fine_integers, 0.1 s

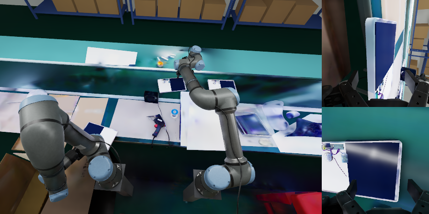R 850 -150 62, -5 23 -97, 20 -95 -23, 88. L 199 512 26, 86 -29 -43, 42 -10 90, 82. Camera -186 -10 1079, 57 2 -82, 7 -100 2
85022,-14975,6221,-28945,-3039,315,8759,19869,51237,2650,16817,12535,7571,8197

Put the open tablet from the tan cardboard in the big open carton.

85024,-14980,6235,-28937,-3063,317,8760,21019,51001,1812,16684,12379,7730,7558
